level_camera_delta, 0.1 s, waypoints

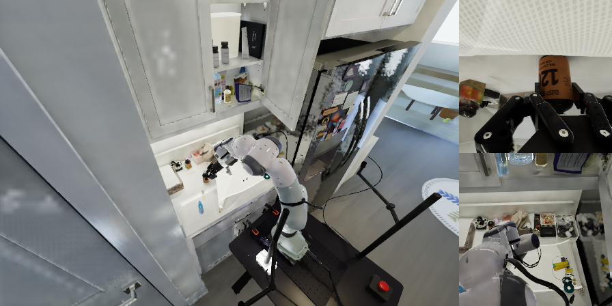R -176 1045 918, -73 66 -18, 24 0 -97, 47. Camera 1099, 0 66 75, 100 0 0

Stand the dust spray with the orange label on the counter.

R503501496500500499460
